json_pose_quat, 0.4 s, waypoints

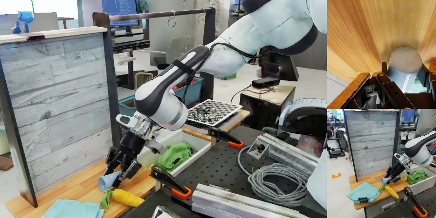R 575 106 22, 5 68 -74, -100 8 1, 45. Camera -7 520 554, 61 -69 -38, -75 -66 0
{"arm": {"position": [0.575, 0.106, 0.022], "rotation": [0.266, -0.630, 0.686, 0.248], "gripper": 0.045}}

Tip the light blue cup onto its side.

{"arm": {"position": [0.574, 0.104, 0.021], "rotation": [0.263, -0.629, 0.690, 0.245], "gripper": 0.080}}
